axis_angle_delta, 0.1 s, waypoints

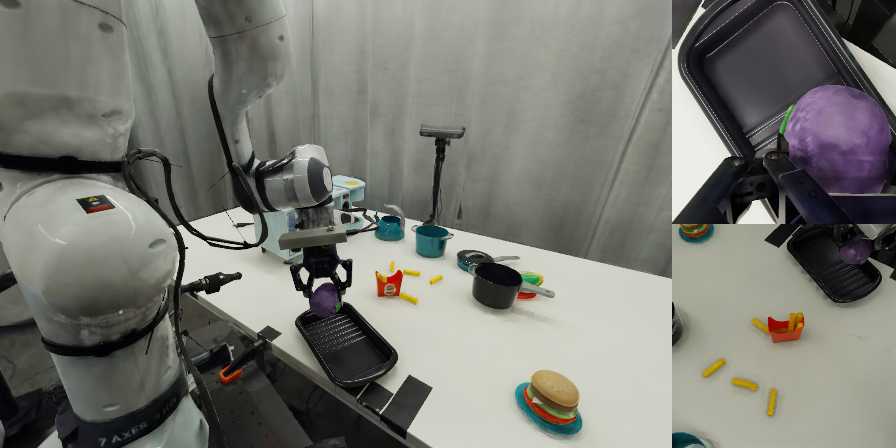R 362 84 91, -10 -31 -94, -71 69 -15, 60. Camera 25 -382 513, 57 73 -37, 78 -62 -1

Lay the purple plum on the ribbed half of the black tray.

position: 1.3 0.9 -0.8; rotation: 0.22 -0.91 -0.34 2.2; gripper: 2.0
